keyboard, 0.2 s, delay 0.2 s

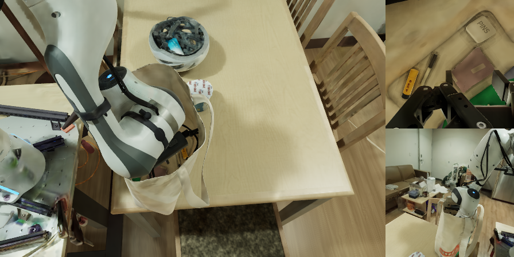R -107 743 274, 15 98 -16, -81 3 -59, 55. Camera 852, -1 88 47, 100 1 0

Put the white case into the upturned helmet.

> d1 f9 s5 k2 q4 j1 x1
